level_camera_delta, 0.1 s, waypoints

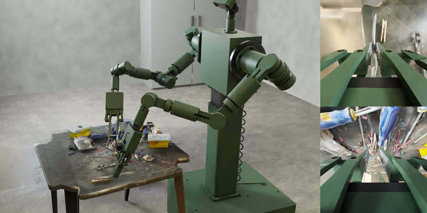R -242 795 1792, 1 78 -63, 100 0 2, 27. L -188 813 1400, -40 90 -15, -34 0 94, 10. Camera 860, 0 34 94, 100 0 0

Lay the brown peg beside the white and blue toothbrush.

R498507485500499500499 L500502500500501499494
